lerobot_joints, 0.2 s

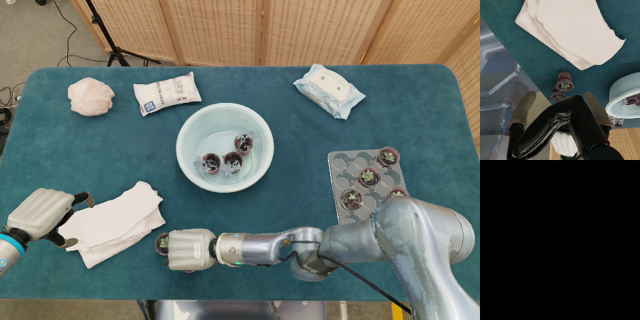R joints 85 -91 4 -88 -87 31 -17, 278 91 90, -26 0 -97, 1 100 0, 66, tips -22 86 128, -36 141 144, -29 81 87, -42 78 75, -55 82 61. L joints 2 -58 -56 -105 127 3 -29, 359 327 177, -18 -49 -85, 94 -33 0, 70, tips 33 80 128, 49 139 137, 46 76 89, 53 76 66, 69 76 56. Camera 209 -26 859, 37 0 -93, -6 -100 -2
{"right_j1.pos": 84.8, "right_j2.pos": -90.5, "right_j3.pos": 3.8, "right_j4.pos": -87.8, "right_j5.pos": -87.0, "right_j6.pos": 31.4, "right_j7.pos": -17.5, "right_grip.pos": 65, "right_thumb_x.pos": -21.7, "right_thumb_y.pos": 86.3, "right_thumb_z.pos": 127.8, "right_index_x.pos": -36.1, "right_index_y.pos": 141.0, "right_index_z.pos": 143.9, "right_middle_x.pos": -29.2, "right_middle_y.pos": 80.5, "right_middle_z.pos": 87.2, "right_ring_x.pos": -41.8, "right_ring_y.pos": 77.7, "right_ring_z.pos": 74.6, "right_little_x.pos": -55.1, "right_little_y.pos": 81.8, "right_little_z.pos": 60.8, "left_j1.pos": 1.8, "left_j2.pos": -58.2, "left_j3.pos": -56.3, "left_j4.pos": -105.3, "left_j5.pos": 126.8, "left_j6.pos": 2.8, "left_j7.pos": -29.4, "left_grip.pos": 74, "left_thumb_x.pos": 33.1, "left_thumb_y.pos": 79.5, "left_thumb_z.pos": 127.6, "left_index_x.pos": 48.6, "left_index_y.pos": 138.8, "left_index_z.pos": 137.0, "left_middle_x.pos": 46.5, "left_middle_y.pos": 76.0, "left_middle_z.pos": 88.8, "left_ring_x.pos": 53.4, "left_ring_y.pos": 76.3, "left_ring_z.pos": 66.1, "left_little_x.pos": 68.5, "left_little_y.pos": 75.6, "left_little_z.pos": 55.9}

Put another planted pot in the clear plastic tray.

{"right_j1.pos": 86.1, "right_j2.pos": -91.9, "right_j3.pos": 4.1, "right_j4.pos": -86.1, "right_j5.pos": -87.7, "right_j6.pos": 31.1, "right_j7.pos": -15.8, "right_grip.pos": 72, "right_thumb_x.pos": -21.6, "right_thumb_y.pos": 86.8, "right_thumb_z.pos": 127.4, "right_index_x.pos": -36.1, "right_index_y.pos": 140.2, "right_index_z.pos": 143.9, "right_middle_x.pos": -29.2, "right_middle_y.pos": 80.5, "right_middle_z.pos": 87.2, "right_ring_x.pos": -41.8, "right_ring_y.pos": 77.7, "right_ring_z.pos": 74.6, "right_little_x.pos": -55.1, "right_little_y.pos": 81.8, "right_little_z.pos": 60.8, "left_j1.pos": 1.8, "left_j2.pos": -58.2, "left_j3.pos": -56.3, "left_j4.pos": -105.3, "left_j5.pos": 126.8, "left_j6.pos": 2.8, "left_j7.pos": -29.4, "left_grip.pos": 78, "left_thumb_x.pos": 33.0, "left_thumb_y.pos": 79.9, "left_thumb_z.pos": 127.3, "left_index_x.pos": 48.7, "left_index_y.pos": 138.0, "left_index_z.pos": 137.0, "left_middle_x.pos": 46.5, "left_middle_y.pos": 76.0, "left_middle_z.pos": 88.8, "left_ring_x.pos": 53.4, "left_ring_y.pos": 76.3, "left_ring_z.pos": 66.1, "left_little_x.pos": 68.5, "left_little_y.pos": 75.6, "left_little_z.pos": 55.9}
